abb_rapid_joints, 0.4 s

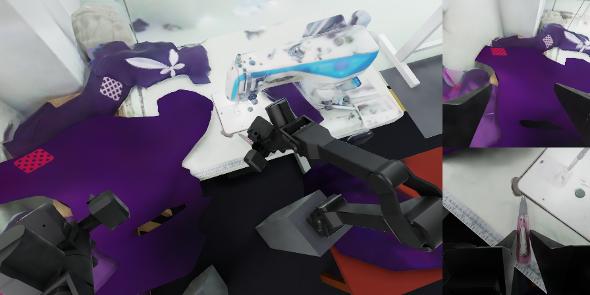R joints -5 79 38 -21 -12 -21, 307 -222 45, 48 17 -86, 33 -94 0, 15. L joints 1 68 74 -45 -1 1, 347 239 289, 78 3 -63, 2 -100 -2, 86. Camera 141 41 750, 29 -22 -93, -60 -80 0
T_ROB_R: MoveAbsJ [-5.4,78.9,37.7,-20.5,-12.2,-21.3], vmax, fine, tool0;
T_ROB_R: g_MoveTo 14.7;
T_ROB_L: MoveAbsJ [0.9,68.3,74.5,-44.9,-1.1,0.7], vmax, fine, tool0;
T_ROB_L: g_MoveTo 86.0;

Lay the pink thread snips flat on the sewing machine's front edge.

T_ROB_R: MoveAbsJ [-17.5,84.9,40.9,-15.7,-4.8,-8.7], vmax, fine, tool0;
T_ROB_R: g_MoveTo 0.0;
